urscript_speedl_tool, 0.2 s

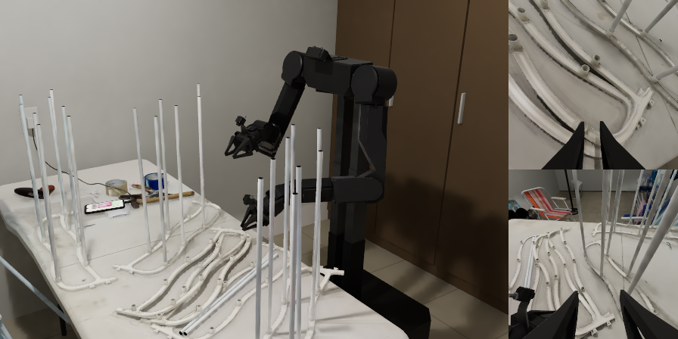R -83 612 1837, -67 39 -63, -68 0 73, 42. L -35 845 1719, -74 67 -5, -34 -30 89, 16. Camera 921, 0 34 94, 100 0 0

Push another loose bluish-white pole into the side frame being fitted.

speedl(in_tool([0.030, -0.024, -0.020, 0.18, -0.03, -0.04]), a=5) # right
rq_move(147) # right
speedl(in_tool([0.021, -0.126, -0.035, 0.24, 0.00, -0.38]), a=5) # left
rq_move(216) # left
